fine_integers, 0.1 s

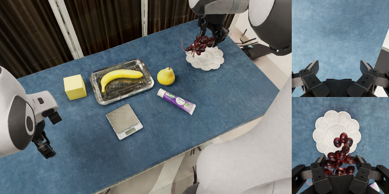R 531 -497 149, 0 0 -100, -98 -21 0, 60. L 345 197 138, -5 2 -100, -97 -24 4, 85. Camera 3 0 802, 48 -20 -85, -39 -92 0
53147,-49706,14947,24461,-19693,94,6017,34465,19702,13755,24618,-19270,-801,8498

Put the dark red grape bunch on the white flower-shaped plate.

54287,-52601,13608,24470,-19656,63,2029,34461,19701,13756,24635,-19259,-811,8500
